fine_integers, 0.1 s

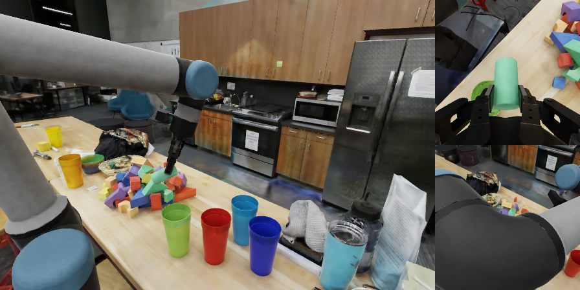R 345 15 268, -27 22 -94, 85 51 -13, 31. Camera -145 -393 562, 84 42 -33, 46 -89 2
34517,1450,26847,-13981,-24123,-708,3138

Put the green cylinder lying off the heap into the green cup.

34053,1089,26309,-14538,-24247,12,18
